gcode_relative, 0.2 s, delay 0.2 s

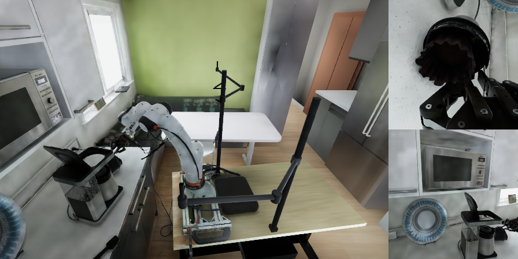R 595 -292 111, 59 59 -55, 62 12 78, 22. Camera 79 891 976, -8 -86 -50, -100 9 0

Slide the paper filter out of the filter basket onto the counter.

G91 G1 X0.2 Y0.1 Z0.4 A-0.2 B-0.2 C-0.2 S22.2
